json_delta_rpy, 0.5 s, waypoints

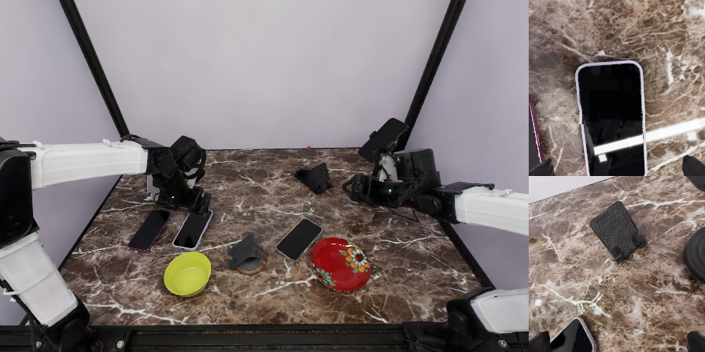R 333 -264 145, 73 35 -58, 15 -92 -37, 95. L 315 215 92, 25 -5 -97, -26 -97 -1, 92. Camera -179 -7 635, 76 1 -65, 0 -100 -2

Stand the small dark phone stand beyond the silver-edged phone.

{"right": {"rotation": {"roll": 0.0, "pitch": -0.1, "yaw": 0.0}}, "left": {"position": {"x": -66.6, "y": -63.9, "z": 36.1}, "rotation": {"roll": -6.8, "pitch": -10.5, "yaw": -38.0}}}
